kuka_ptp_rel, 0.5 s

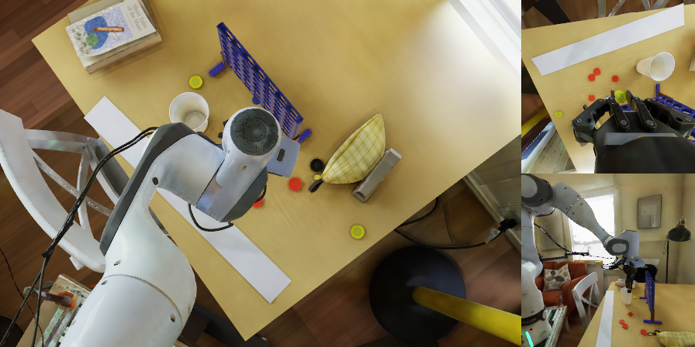R joints 3 5 0 -131 8 137 32, 523 45 191, 0 10 -99, 55 83 9, 31. Camera 400 -70 1266, 10 6 -99, 49 -87 0

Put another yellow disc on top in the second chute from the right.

PTP_REL {A1 1.22, A2 -2.02, A3 -0.05, A4 0.29, A5 -24.20, A6 11.57, A7 14.20}
GRIP(17.6)
